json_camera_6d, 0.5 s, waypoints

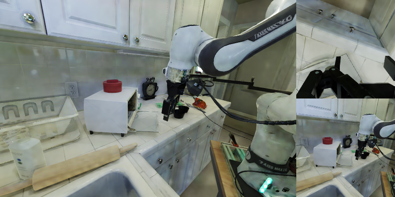R 95 77 521, -8 89 45, -52 35 -78, 74. Camera 399, 6 -95 -31
{"arm": {"position": [0.095, 0.077, 0.521], "rotation": [0.853, 0.294, -0.431, -0.515, 0.350, -0.782], "gripper": 0.074}}

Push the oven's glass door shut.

{"arm": {"position": [0.077, 0.158, 0.556], "rotation": [0.658, 0.652, -0.376, -0.715, 0.385, -0.584], "gripper": 0.024}}
